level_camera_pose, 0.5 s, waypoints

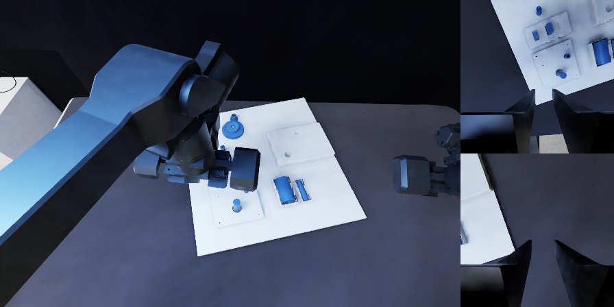R 354 421 184, 4 94 34, 99 0 -13, 29. L -61 380 181, 2 99 10, 99 0 -15, 22. Camera 538, -3 85 53, 100 4 0
R589605296504594534599500487029 L485595295502599510599500485022

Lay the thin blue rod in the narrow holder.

L453600276501599513600500494023
